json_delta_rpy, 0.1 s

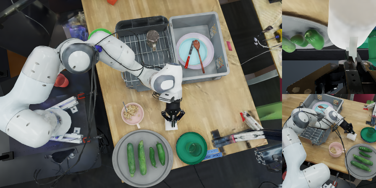R 618 -128 95, -9 -85 -53, 99 -11 0, 6. Camera 442 -86 1114, 3 15 -99, 98 -18 0

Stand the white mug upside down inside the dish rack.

{"arm": {"position": {"x": 0.2, "y": 0.0, "z": 7.1}, "grip": 0.00}}
